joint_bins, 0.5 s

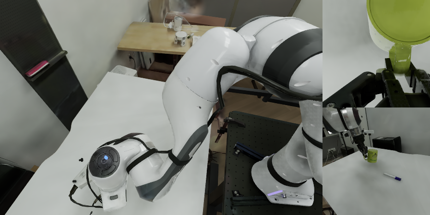R joints -9 35 28 -116 -41 149 -116, 580 205 120, 14 -4 -99, -25 -97 0, 18. Camera 373 317 830, 17 -60 -78, -96 -27 0

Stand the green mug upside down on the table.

172 141 87 139 62 162 172 0
